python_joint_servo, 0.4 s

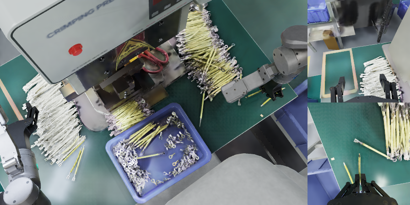R joints 105 93 -140 -130 4 46 52, 206 -329 37, 0 1 -100, 99 -17 0, 3. L joints 5 22 3 -125 -36 59 15, 473 218 146, 82 -14 -55, -16 -99 2, 72. Camera 138 61 1070, 19 -13 -97, -57 -82 0
right.servo_j([1.836, 1.621, -2.449, -2.277, 0.075, 0.804, 0.900])
right.gripper.move(0.003)
left.servo_j([0.090, 0.384, 0.045, -2.190, -0.630, 1.038, 0.268])
left.gripper.move(0.072)

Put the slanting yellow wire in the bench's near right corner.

right.servo_j([1.685, 1.665, -2.348, -2.233, -0.060, 0.618, 0.937])
right.gripper.move(0.000)
